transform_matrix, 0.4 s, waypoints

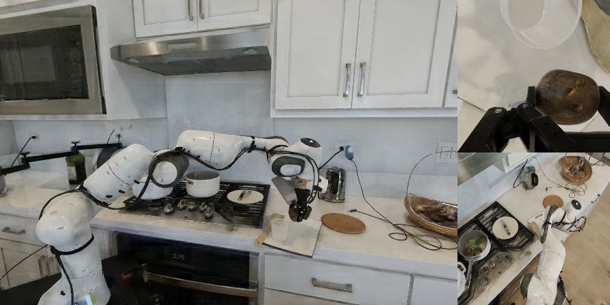R 759 -239 93, 17 30 -94, 28 90 34, 60. Camera 54 -817 515, 54 83 -18, 84 -55 -1
matrix: -0.945 0.278 0.172 0.759 0.319 0.899 0.299 -0.239 -0.072 0.337 -0.939 0.093; gripper: 0.060

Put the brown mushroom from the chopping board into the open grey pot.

matrix: -0.773 0.599 0.210 0.714 0.628 0.770 0.113 -0.081 -0.094 0.220 -0.971 0.166
